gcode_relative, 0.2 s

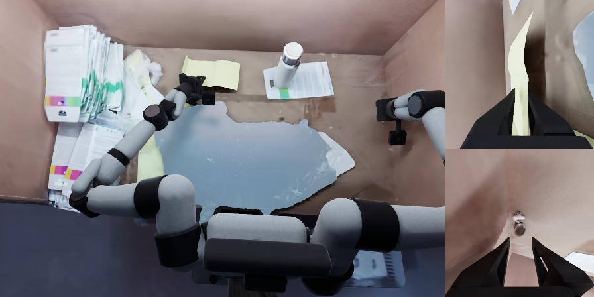R 467 -453 59, 33 -23 -92, -5 97 -25, 41. L 566 172 38, 70 -47 -53, -58 5 -81, 20. Base. Camera 100 54 903, 25 4 -97, 5 -100 -3

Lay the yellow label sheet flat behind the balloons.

T1 G91 G1 X2.4 Y0.8 Z2.3 A0.2 B-0.5 C0.1 S42.6
T2 G91 G1 X1.1 Y0.2 Z-8.5 A0.3 B5.3 C0.2 S20.0
